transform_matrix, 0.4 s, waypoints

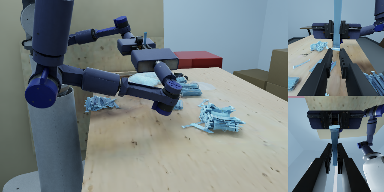R 363 -32 225, 8 96 28, -100 9 0, 8. L 366 -2 192, -8 -98 -18, -100 8 -1, 12. Camera -4 -915 365, 36 87 -33, 93 -38 0
right matrix: 0.023 -0.996 0.083 0.363 0.277 0.086 0.957 -0.032 -0.961 0.001 0.278 0.225; gripper: 0.008
left matrix: -0.019 -0.997 -0.078 0.366 -0.180 0.080 -0.980 -0.002 0.984 -0.005 -0.181 0.192; gripper: 0.012

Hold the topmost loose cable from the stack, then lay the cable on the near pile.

right matrix: 0.023 -0.996 0.082 0.363 0.270 0.085 0.959 -0.032 -0.962 0.001 0.271 0.222; gripper: 0.003
left matrix: -0.023 -0.997 -0.078 0.365 -0.179 0.081 -0.981 -0.004 0.984 -0.008 -0.180 0.197; gripper: 0.008
